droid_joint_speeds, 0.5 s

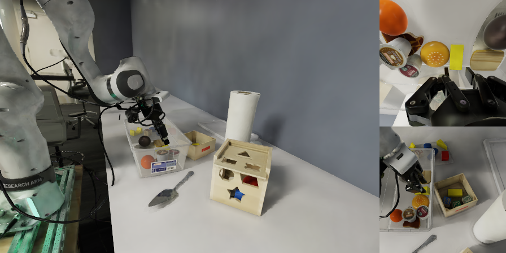R joints -1 -13 8 -161 -33 167 42, 441 60 54, 36 -10 -93, 6 99 -9, 41. Camera 205 -629 374, 43 84 -33, 90 -44 5

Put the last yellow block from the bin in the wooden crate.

[-0.09, 0.10, 0.05, 0.04, -0.16, 0.06, 0.13, 0.52]
